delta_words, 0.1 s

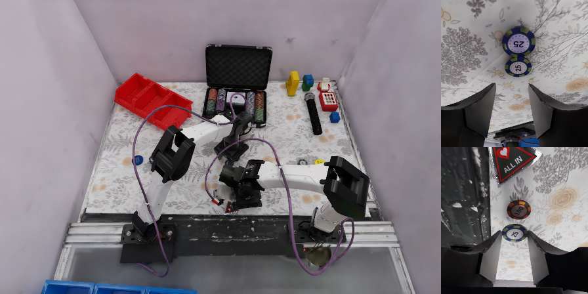R 100 889 295, -7 100 -1, -15 0 99, 38. L 4 902 472, 3 100 3, 72 0 -69, 50. Camera 935, -2 86 51, 100 2 0

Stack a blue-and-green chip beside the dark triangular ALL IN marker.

R left 3 up 2 tipleft 1 close 10 L right 7 up 7 away 1 tipaway 1 cw 2 open 1
